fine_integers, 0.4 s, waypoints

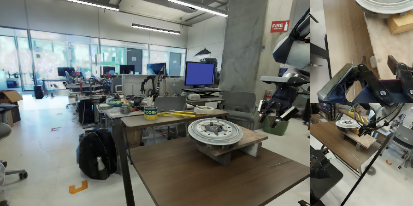R 603 -148 159, 8 51 -85, 99 -13 1, 47. Camera 243 530 358, 89 -40 -20, -40 -91 2
60271,-14811,15857,-20477,-18056,-5875,4748

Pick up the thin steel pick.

53647,-19239,10385,-20520,-16093,-7510,1963
